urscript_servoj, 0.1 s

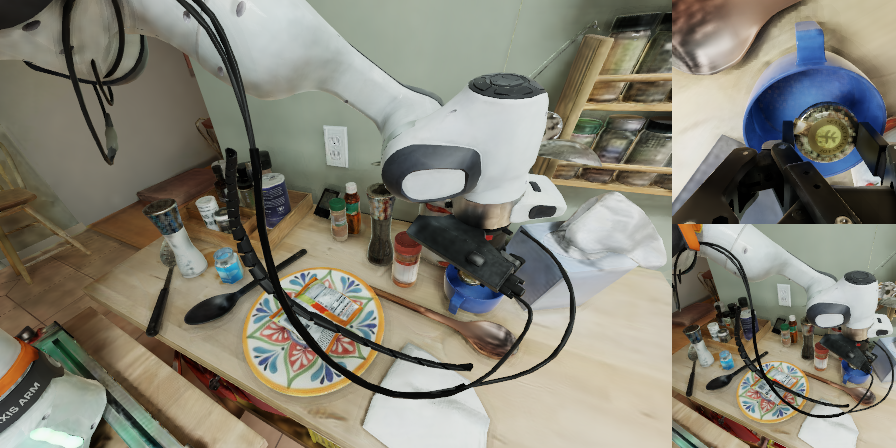R joints -23 43 -28 -93 40 140 -45, 521 -527 62, 22 -9 -97, 45 89 2, 51. Camera 106 -493 449, 68 43 -59, 48 -87 -8
servoj([-0.3933, 0.7533, -0.4914, -1.6165, 0.6976, 2.4415, -0.7940])
rq_move(109)

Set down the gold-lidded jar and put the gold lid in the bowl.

servoj([-0.4310, 0.8457, -0.4484, -1.5505, 0.7340, 2.5036, -0.8247])
rq_move(225)
